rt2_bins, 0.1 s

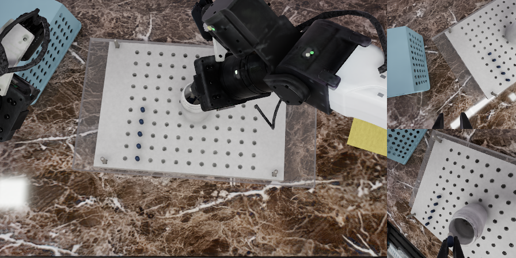R 269 -5 141, 14 53 -84, 33 -82 -46, 5. L 247 224 191, 40 -29 -87, -59 -81 0, 18. Camera 0 -4 875, 27 1 -96, 0 -100 -1

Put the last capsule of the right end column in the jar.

0 128 128 128 128 128 128 253 128 128 128 128 128 128 208
